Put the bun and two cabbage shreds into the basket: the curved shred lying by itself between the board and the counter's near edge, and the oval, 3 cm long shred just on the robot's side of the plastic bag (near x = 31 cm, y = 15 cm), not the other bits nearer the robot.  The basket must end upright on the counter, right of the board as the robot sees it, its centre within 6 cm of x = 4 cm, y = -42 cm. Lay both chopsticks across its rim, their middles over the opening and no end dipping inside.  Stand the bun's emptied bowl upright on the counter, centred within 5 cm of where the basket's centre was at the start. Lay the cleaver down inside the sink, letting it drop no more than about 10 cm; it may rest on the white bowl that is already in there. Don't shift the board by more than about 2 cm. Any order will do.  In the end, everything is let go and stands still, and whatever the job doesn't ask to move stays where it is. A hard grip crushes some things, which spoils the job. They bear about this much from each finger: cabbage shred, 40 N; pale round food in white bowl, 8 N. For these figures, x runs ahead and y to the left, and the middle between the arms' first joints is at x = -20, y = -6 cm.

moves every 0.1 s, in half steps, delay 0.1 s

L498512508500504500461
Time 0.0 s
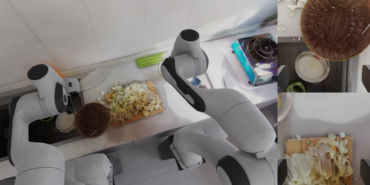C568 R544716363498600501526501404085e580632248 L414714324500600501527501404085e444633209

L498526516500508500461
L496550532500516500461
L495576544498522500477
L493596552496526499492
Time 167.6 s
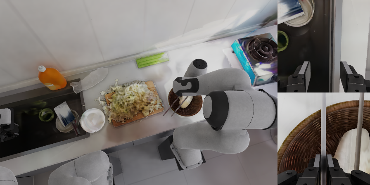C568 R574772365500600500575500434006e574625287 L349715290500600499527499404036e438631211

hold
hold
hold
hold
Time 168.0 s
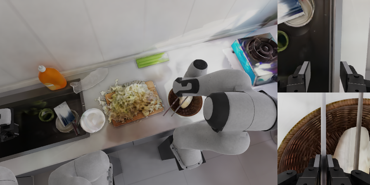C568 R574771364500600500575500434006e574625286 L349715290500600499527499404036e438631211

hold
hold
R502500500498500500526
R502500500498500500526
R501500502498500500526
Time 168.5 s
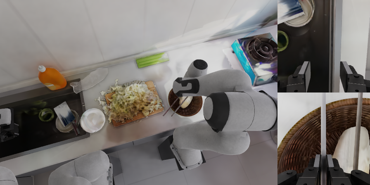C568 R574772364500600500575500434017e574625286 L349715290500600499527499404036e438631211

R501500502500500500515
R501500504
R501500504
R501500504
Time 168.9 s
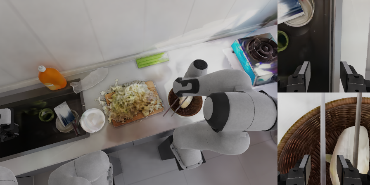C568 R574771364500600500575500434032e574625286 L349715290500600499527499404036e438631211

R501500504
R501500504
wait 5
R500486500
R500472500
R501428504
R501386511
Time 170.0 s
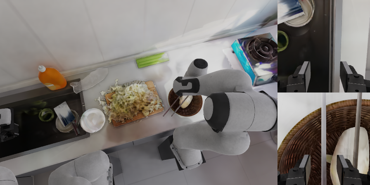C568 R574768365500600498575499434032e575625281 L349715290500600499527499404036e438631211

R505354522
R508338533
R511358532
R511384528
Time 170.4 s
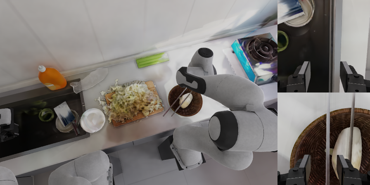C568 R575749370499600499575500434032e576626270 L349715290500600499527499404036e438631211

R509434515
R505472505
R502496499
R501504494
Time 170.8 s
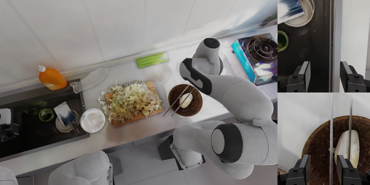C568 R576740372498600500575501434032e577627263 L349715290500600499527499404036e438631211

R501504496
R502504499
R502504499
R502504499
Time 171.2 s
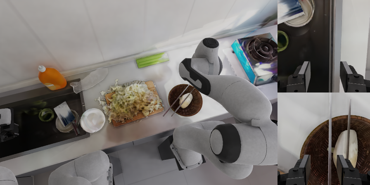C568 R576740372500600500575500434032e576627263 L349715290500600499527499404036e438631211

R500504498
hold
hold
hold
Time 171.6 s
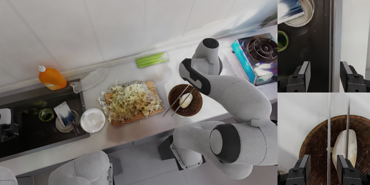C568 R576740371500600499575500434032e576627263 L349715290500600499527499404036e438631211

hold
hold
hold
hold
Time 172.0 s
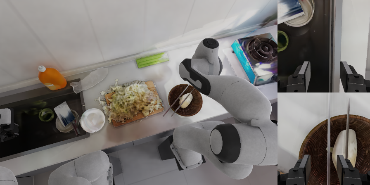C568 R576740371500600499575500434032e576627263 L349715290500600499527499404036e438631211

hold
hold
hold
hold
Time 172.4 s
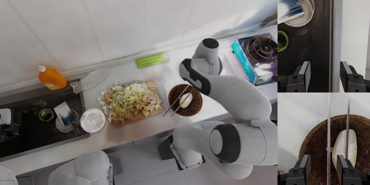C568 R576740371500600499575500434032e576627263 L349715290500600499527499404036e438631211

hold
hold
hold
hold
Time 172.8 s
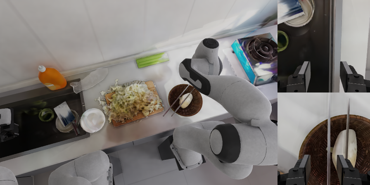C568 R576740371500600499575500434032e576627263 L349715290500600499527499404036e438631211

hold
hold
hold
hold
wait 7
done
